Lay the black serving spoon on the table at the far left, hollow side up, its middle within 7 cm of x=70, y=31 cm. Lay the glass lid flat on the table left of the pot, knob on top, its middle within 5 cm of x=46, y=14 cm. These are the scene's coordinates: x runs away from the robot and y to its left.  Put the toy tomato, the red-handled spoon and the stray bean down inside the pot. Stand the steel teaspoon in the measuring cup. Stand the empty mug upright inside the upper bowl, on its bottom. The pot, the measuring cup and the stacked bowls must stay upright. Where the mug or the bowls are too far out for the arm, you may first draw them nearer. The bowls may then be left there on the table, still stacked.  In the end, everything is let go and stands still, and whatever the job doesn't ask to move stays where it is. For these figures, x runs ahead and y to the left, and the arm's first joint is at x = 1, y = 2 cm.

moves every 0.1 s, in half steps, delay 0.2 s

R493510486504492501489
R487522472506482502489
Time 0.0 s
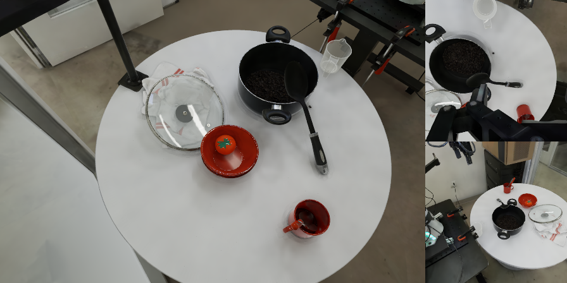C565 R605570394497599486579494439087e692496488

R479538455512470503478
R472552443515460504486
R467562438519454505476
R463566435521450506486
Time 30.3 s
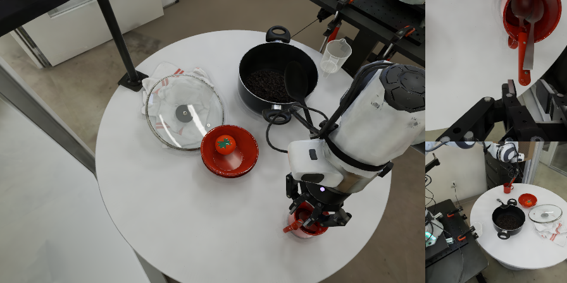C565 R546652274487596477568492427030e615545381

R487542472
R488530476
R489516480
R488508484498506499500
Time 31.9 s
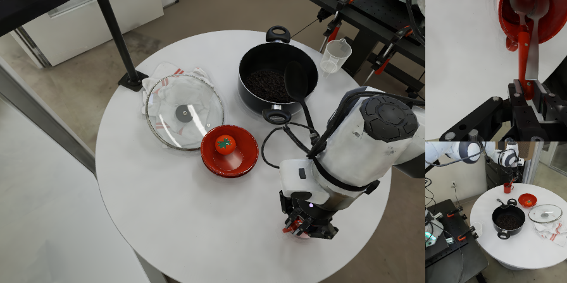C565 R544660270486596476566491426017e614559380

hold
hold
hold
hold
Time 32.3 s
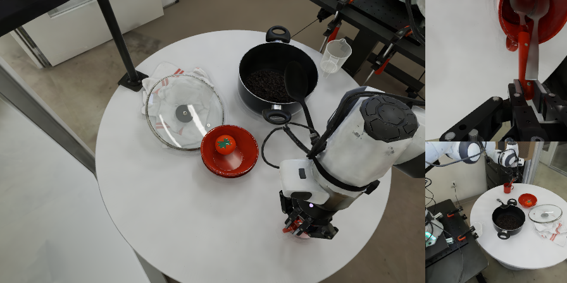C565 R544660270486596476566491426017e614559380

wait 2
R498474499
R495450497
R491418496
R491392496
R495374497
R498368499
R502352507505504495490
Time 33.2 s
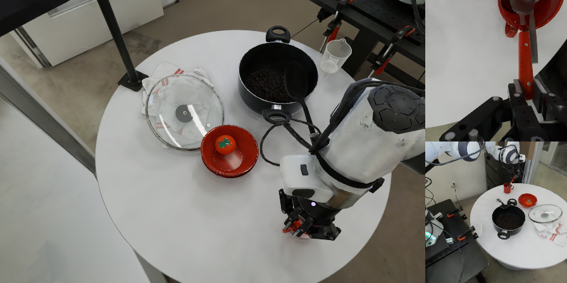C565 R541649268485596475567491426017e614554381

R507340512508508494490
R510332532508512492490
R511330546509514490490
R511354575509516490490
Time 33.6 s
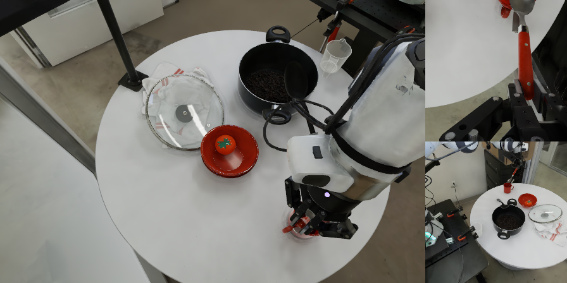C565 R540627267485596476564491424017e614543382

R512380598511516490490
R514416621511514490490
R516438636511514490490
R518458652511514490490
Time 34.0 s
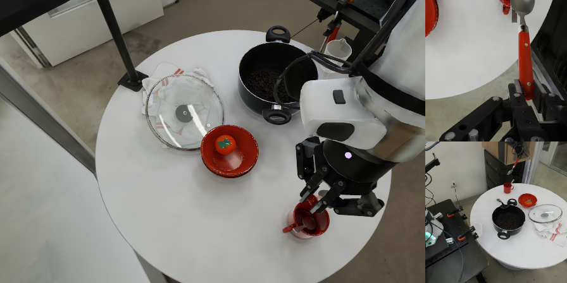C565 R538607275486597479558491419017e615528387

R518470660508514492490
R519480666506514493490
R519486670506514493490
R520490683504514493490
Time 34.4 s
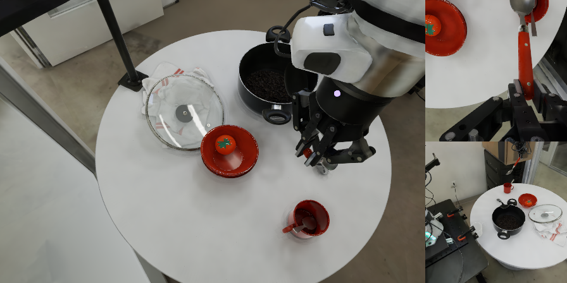C565 R537602293489598485553493415017e617513396

R520490693504514493490
R519488705503514495490
R517486711502514494490
R518486714502512494490
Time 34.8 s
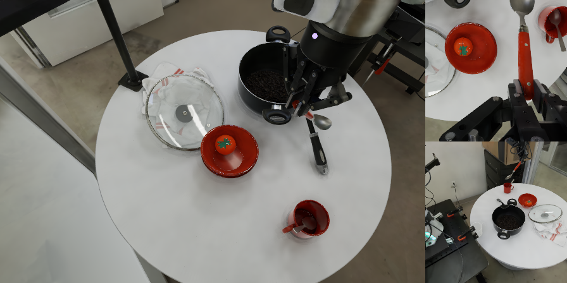C565 R535603318491599490545496411017e620500407

R519486712500512494490
R520494708500514494490
R519502703500514494490
R520530691500516492490
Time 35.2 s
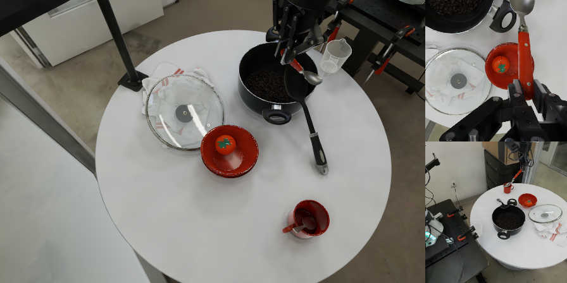C565 R534602348493600495538498408017e624491419

R519556679500518492490
R518596645500518494490
R516624614502518494490
R515628570500516494490
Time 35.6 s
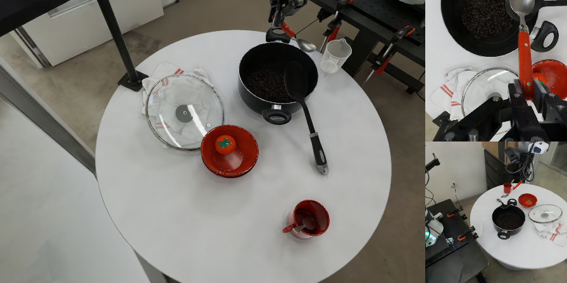C565 R534610375497600499530500404017e625487426

R509626537499514496490
R500602515497512497490
R495580505496510499490
R494546500494508498490
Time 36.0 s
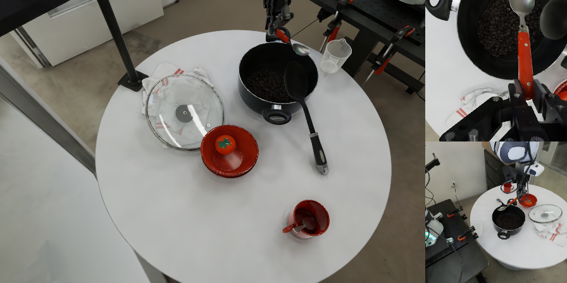C565 R537629385500600502524502403017e621490425

R493518496494508500490
R489500493494506500490
R489492493494506500490
R491492494494506500490
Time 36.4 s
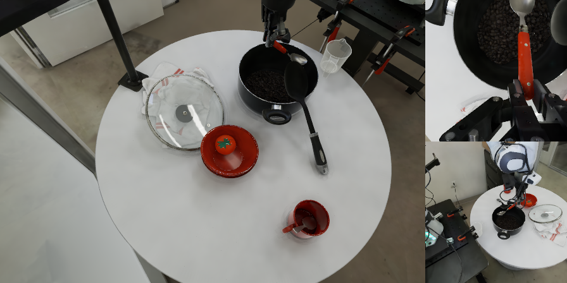C565 R537635385501600503523503403017e617493421

R495494497494506500490
R496496499494504500490
R496496501
R498498501
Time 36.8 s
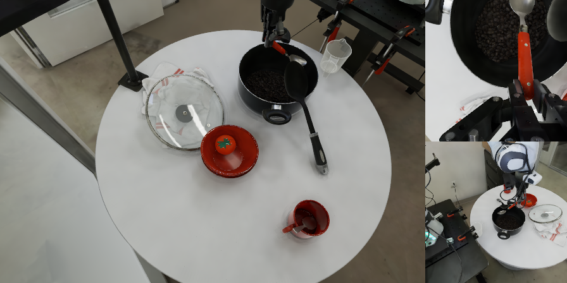C565 R536635384500600501520501402017e617493421

hold
hold
hold
hold
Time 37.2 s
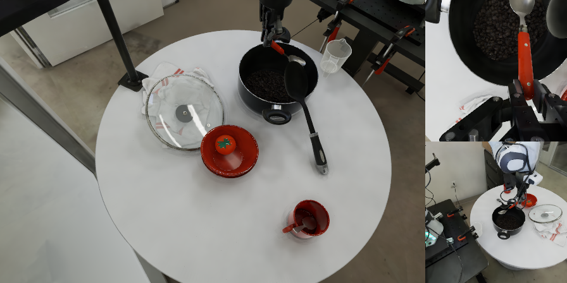C565 R535634385500600500520500402017e617493422

R504498501
R504498501
R504498501
hold
R508524502
R510550503
R514588504
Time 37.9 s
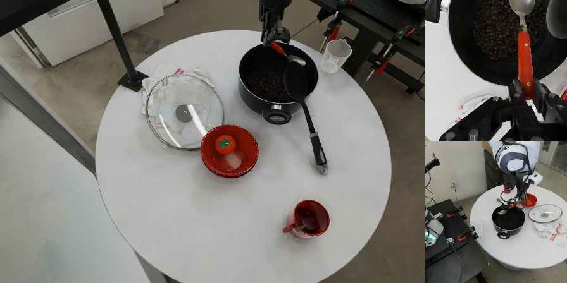C565 R536635384500600500520500402017e616494421

R511618505
R509636504
R507642504
R501624502
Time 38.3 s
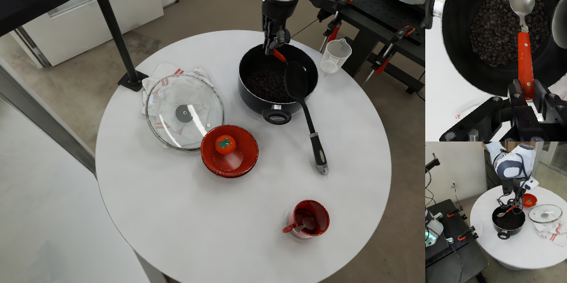C565 R539646385500600499520499402017e612498419

R494606498
R479586494
R468576489
R458574487
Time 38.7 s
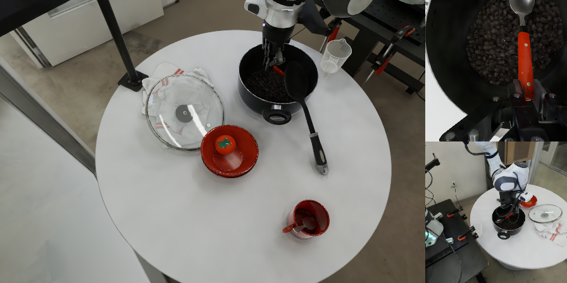C565 R541662386500600500520500402017e605507414

R454576488
R456582488
R457590489
R466588489
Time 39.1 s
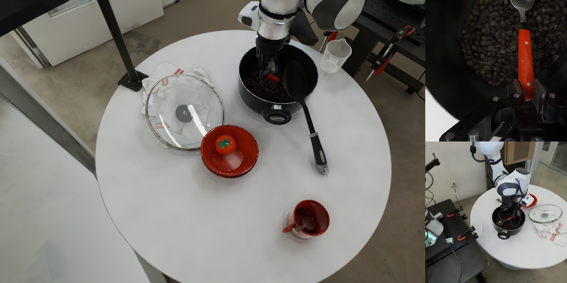C565 R537669385500600499520499402017e600514413

R470584490
R479566492
R483548494
R487534495502498501514
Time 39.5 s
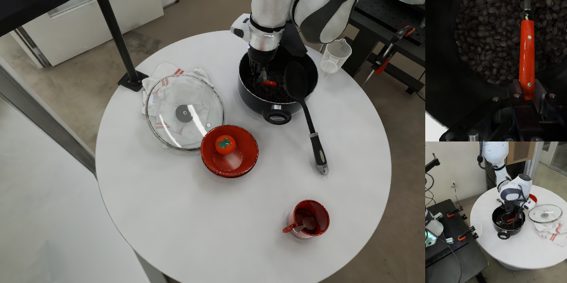C565 R534678384500600499520499402017e596520411

R489524495502498501513
R490520497502498501513
R492518498502498501505
R494516498
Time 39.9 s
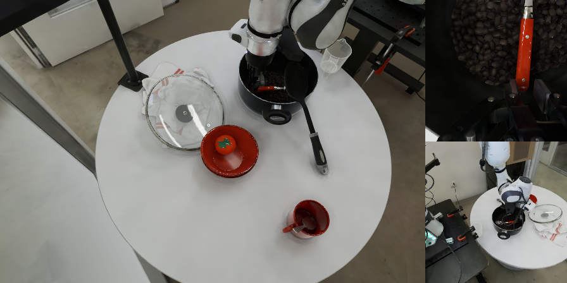C565 R533680384500600500520500402030e594524411

R496512499
R498506499
hold
hold
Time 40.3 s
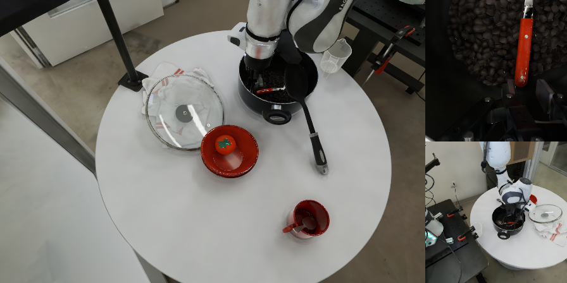C565 R532682384500600500520500402030e594525410

R501496502
R501496502
R501496504
R501496504
R501496504
R501496504
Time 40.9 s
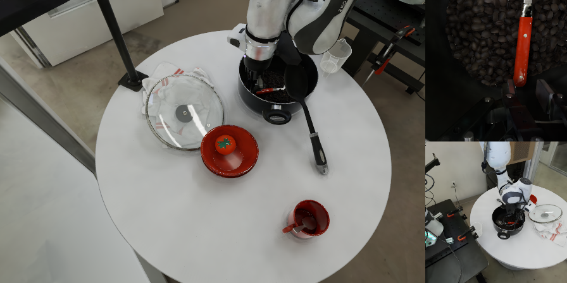C565 R532683383500600500521500402030e594526410

R503496503
R503496503
R504496501
R504498501
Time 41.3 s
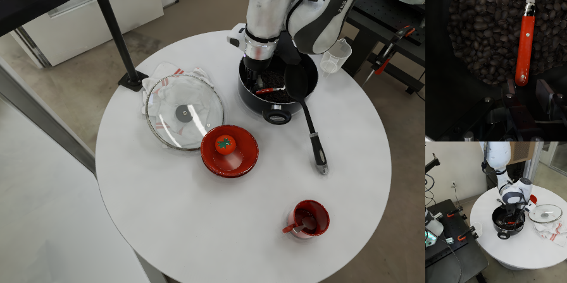C565 R532683384500600500521500402030e594526410

R504498501
R504498501
R504496501
R502496501
R502496501
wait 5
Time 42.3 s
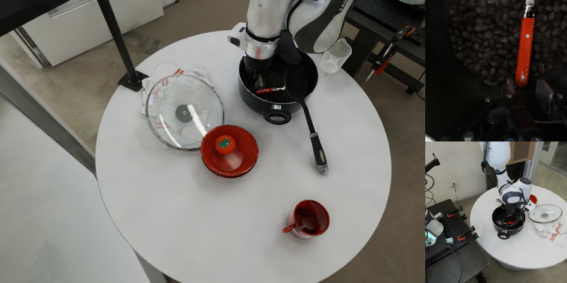C565 R532682384500600500521500402030e595524410

R504476501
R506450502
R512410501
R518376503
R509362480500482500500
R501358457500462500500
R479386416501434504508
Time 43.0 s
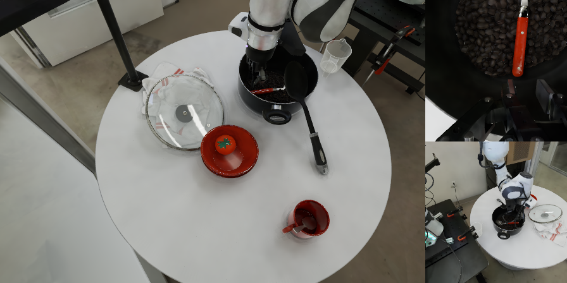C565 R532669383499600500522501403030e599516412

R460416386500412506508
R445456362500400508521
R432486348500394508515
R425520352500394508522
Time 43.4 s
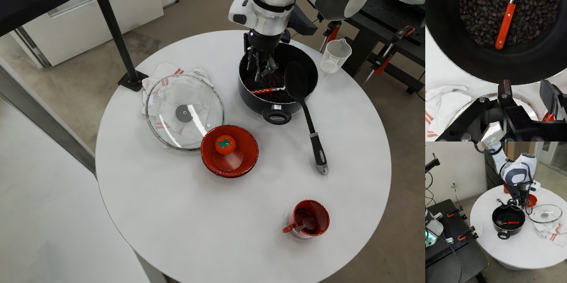C565 R529651369495600500556503417041e604509413

R420550357500396508512
R420576372498402506514
R421594382498408506506
R429596399497420503505
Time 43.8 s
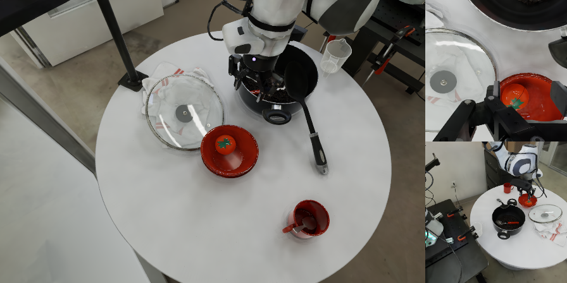C565 R522651349490599497589508456063e600516410

R436592413497430503500
R446578430497446503500
R453566442496458501500
R465546460496474501500
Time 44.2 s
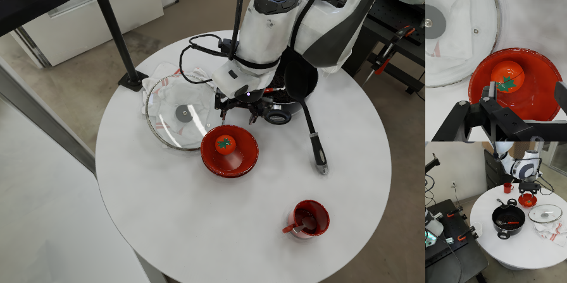C565 R515662337489599495599511491068e594530406

R472532472496484499500
R479522484496492499500
R485516488497494497500
R488514491495496497500
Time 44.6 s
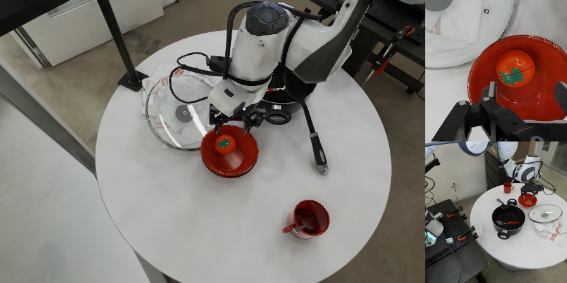C565 R512666333488599493599512501068e592537405

R490516491495496497500
R489516493
R493512494
R497506495
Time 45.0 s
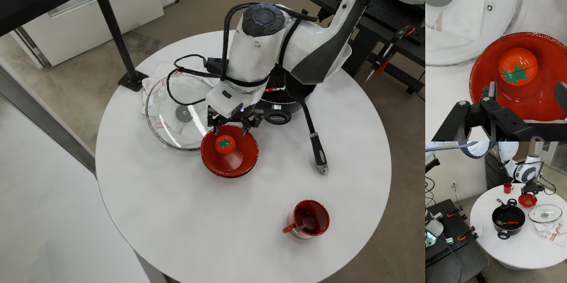C565 R511667333489599492599511502068e591539406

R500500494
R503496497
R502496499
R504496501
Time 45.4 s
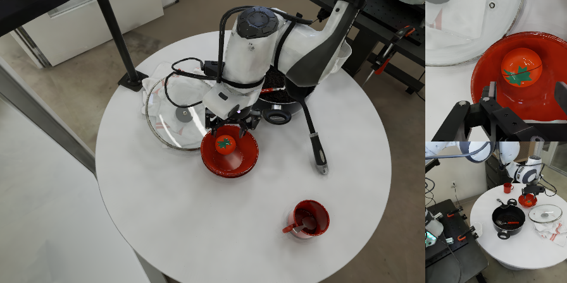C565 R510668332489599491599511502068e590541406

R503498503
R503498503
R503498503
R503498503
R503498503
R503498503
R502518501
R502536499
R500560494
R496580491
R489580485
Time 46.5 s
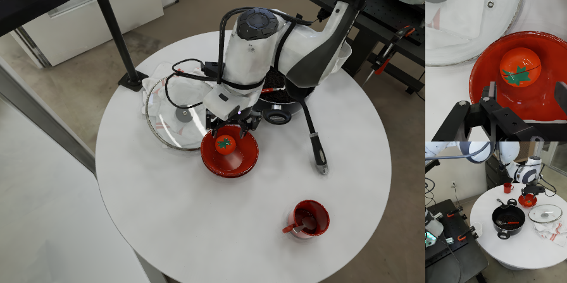C565 R512670333490599491599510503068e590543406

R484576483
R480558482
R479544484498500506500
R479528486498500506500
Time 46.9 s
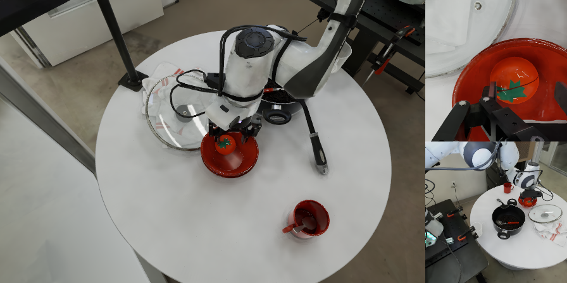C565 R513680332492599492600508502068e589550405

R482518489
R482510491
R486508492
R485508494
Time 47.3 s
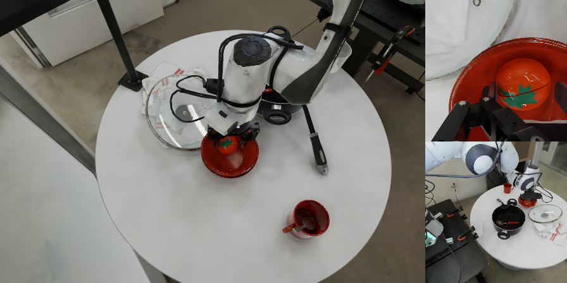C565 R512683331492599491600509502068e589554404

R487508495
R491510496501498504460
R493508496501498502460
R495504497499498502460
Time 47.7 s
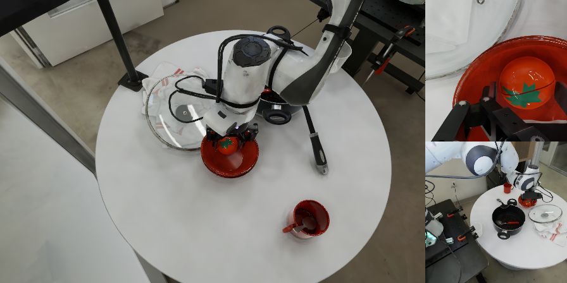C565 R511683331491599491600510502064e589555404

R498502499499500502460
R499504504500500500460
R501504504500500500460
R501504504500500500460
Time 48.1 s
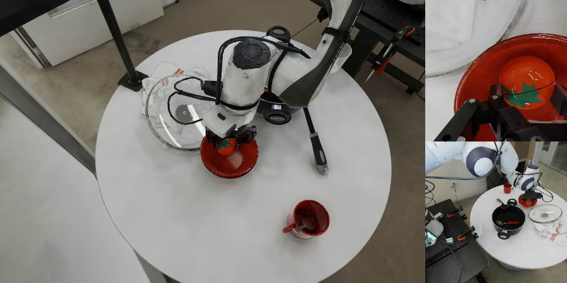C565 R510683330490599491599511502054e589556403

R501504504
R501504504
R501504504
R501504504
R501504504
R501504504
R501504502
R501504502
R501504502
R501502502
R501502502
R501504502
R501504502
R501502502
R501502502
R501502502
R501502502
R503476505
R505450505
R509416519
R515380531
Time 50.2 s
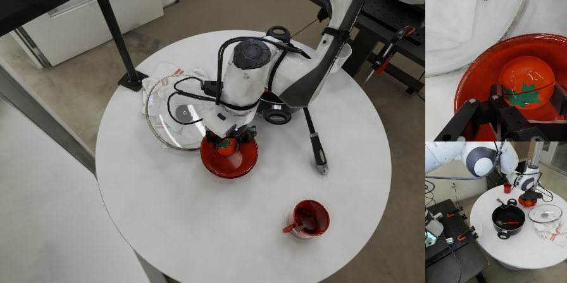C565 R510683330489599491599511503054e589554404

R526368560501502496490
R537368586504504493490
R550380617504504491490
R558390635504504491490
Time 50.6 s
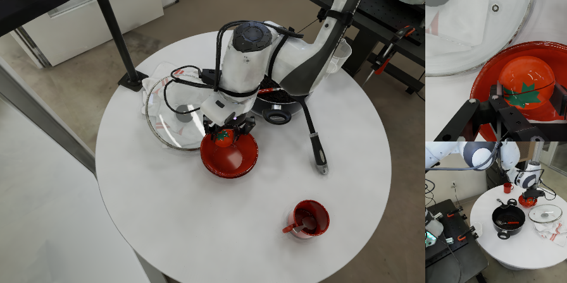C565 R508672336488599492599512502054e589544408

R569398648504504491490
R577400655504502491490
R591406656504502491490
R600410654504502493490
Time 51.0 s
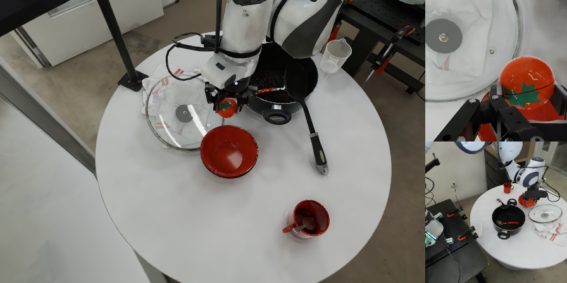C565 R512663356492600494600508499054e589527417

R618424649504504493490
R630434642504504493490
R648454630504502493490
R659468620504502493490
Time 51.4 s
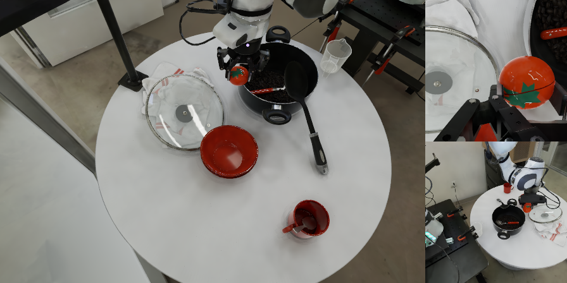C565 R523657378496600497600504496054e594512427

R657498601503502495490
R652522590505504497490
R612556562
R576582541
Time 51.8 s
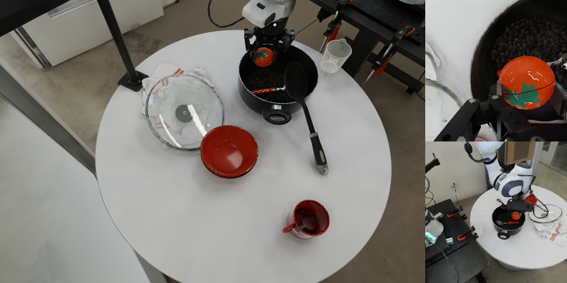C565 R544660394500600499600500496054e598505432

R537594516
R510602501
R495588495
R484570492
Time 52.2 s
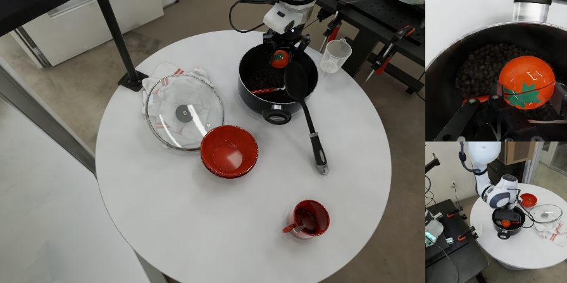C565 R555674400501600500600499496054e595510429

R479548492
R477530492
R479512492
R480500491
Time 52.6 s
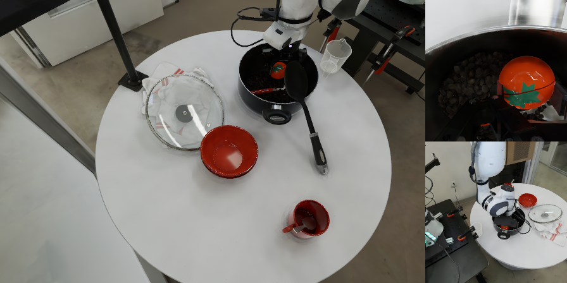C565 R556685400501600500600499496054e590518425

R482494491501504502514
R485494494501504502514
R487494495502504501514
R487494495502504501508
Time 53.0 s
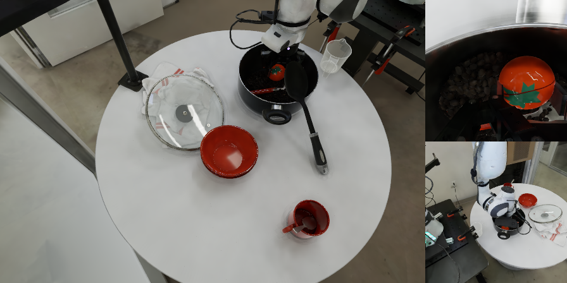C565 R555686400501600499600499496059e589520425

R489492495
R495492497
R500492500
R502494501
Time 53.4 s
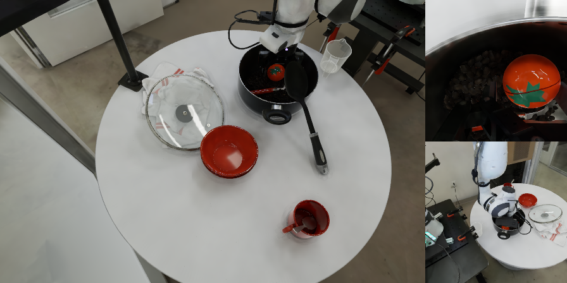C565 R553686399500600499600500494068e589521424

R501494502
R501492502
R501492502
R501492502
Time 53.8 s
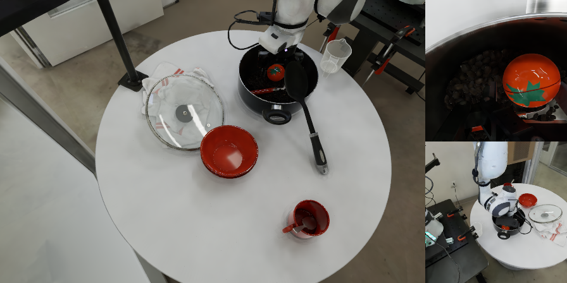C565 R553686399500600500600500494068e589521424

R502494501
R504494501
R504496501
R506498502
